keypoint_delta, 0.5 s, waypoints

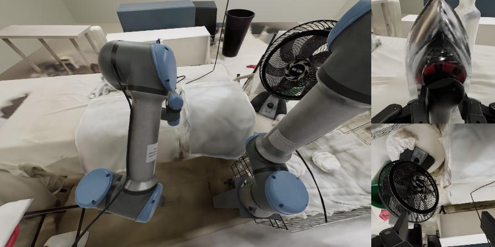R 549 -62 296, -2 88 48, -100 -2 0, 87. L -163 561 717, -36 33 87, 92 -1 38, 37. Camera 660, -1 82 57, 100 1 0

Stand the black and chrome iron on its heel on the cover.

R500500500505500500496500500 L506489488532501512470501487
